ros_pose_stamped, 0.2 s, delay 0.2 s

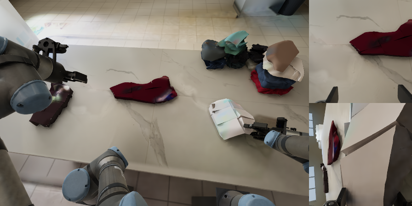R 388 -435 90, 34 82 -46, -17 -43 -89, 68. L 374 407 425, 48 -1 -88, 0 -100 1, 87. Camera 7 4 875, 54 11 -84, 13 -99 -4
right_pose: {position: {x: 0.3875, y: -0.4354, z: 0.0898}, orientation: {x: -0.838, y: 0.163, z: -0.105, w: 0.510}}
right_gripper: {position: 0.0679}
left_pose: {position: {x: 0.3738, y: 0.4075, z: 0.4250}, orientation: {x: 0.969, y: 0.001, z: 0.248, w: 0.006}}
left_gripper: {position: 0.0874}

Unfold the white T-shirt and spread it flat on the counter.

right_pose: {position: {x: 0.3842, y: -0.4204, z: 0.1150}, orientation: {x: -0.892, y: 0.137, z: -0.143, w: 0.405}}
right_gripper: {position: 0.0287}
left_pose: {position: {x: 0.3739, y: 0.4076, z: 0.4250}, orientation: {x: 0.969, y: 0.001, z: 0.248, w: 0.006}}
left_gripper: {position: 0.0872}
